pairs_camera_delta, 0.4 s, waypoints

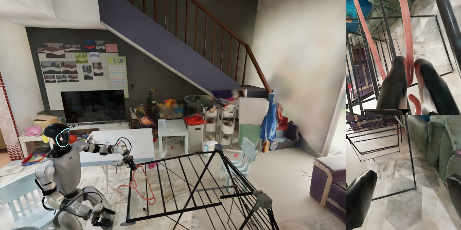R -371 609 1018, 95 31 4, -9 40 -91, 72. L -271 382 1246, 56 79 -25, -71 61 36, 7. Camera 907, 0 -95 -31

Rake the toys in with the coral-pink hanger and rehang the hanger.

L: position x=-2 y=-74 z=+84 rotation rx=-10.4 ry=-18.0 rz=-6.2 grip=-7
